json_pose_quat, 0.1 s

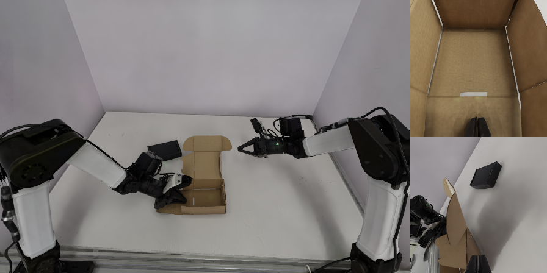R 393 -127 124, 17 93 -31, 52 -35 -77, 0. L 242 79 15, 3 -78 -62, -100 -5 2, 0. Camera -172 1 675, 75 1 -66, 2 -100 1
{"right": {"position": [0.393, -0.127, 0.124], "rotation": [0.540, -0.791, -0.177, -0.226], "gripper": 0.000}, "left": {"position": [0.242, 0.079, 0.015], "rotation": [0.305, 0.657, -0.617, 0.308], "gripper": 0.000}}

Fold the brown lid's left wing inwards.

{"right": {"position": [0.404, -0.132, 0.117], "rotation": [0.542, -0.794, -0.173, -0.212]}, "left": {"position": [0.243, 0.081, 0.012], "rotation": [0.302, 0.656, -0.618, 0.310]}}
